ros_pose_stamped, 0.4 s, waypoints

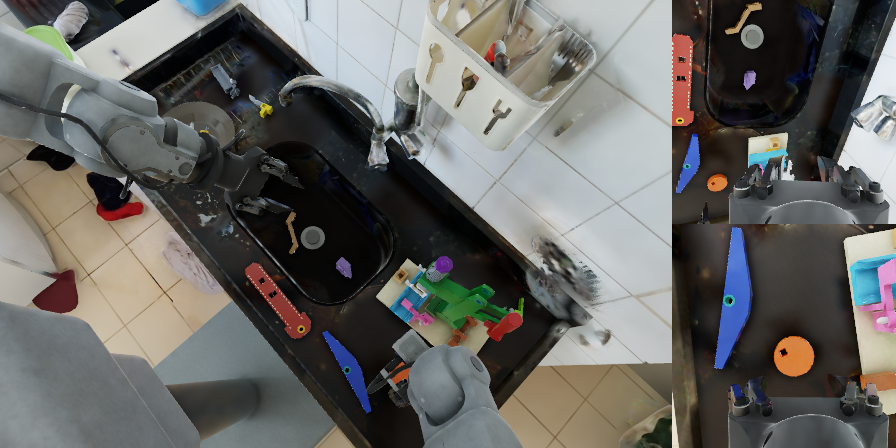R 392 -269 222, 0 0 -100, 100 -5 0, 71. L 423 84 476, 47 -34 -82, 88 21 42, 40. Camera 293 -157 1080, 23 25 -94, 73 -68 0
right_pose: {position: {x: 0.3920, y: -0.2687, z: 0.2218}, orientation: {x: 0.724, y: 0.690, z: 0.000, w: 0.003}}
right_gripper: {position: 0.0710}
left_pose: {position: {x: 0.4230, y: 0.0842, z: 0.4763}, orientation: {x: 0.627, y: 0.718, z: 0.029, w: 0.301}}
left_gripper: {position: 0.0402}

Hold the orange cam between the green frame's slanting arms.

right_pose: {position: {x: 0.3908, y: -0.2523, z: 0.1950}, orientation: {x: 0.729, y: 0.684, z: -0.003, w: 0.012}}
right_gripper: {position: 0.0719}
left_pose: {position: {x: 0.4230, y: 0.0842, z: 0.4764}, orientation: {x: 0.627, y: 0.718, z: 0.029, w: 0.301}}
left_gripper: {position: 0.0408}
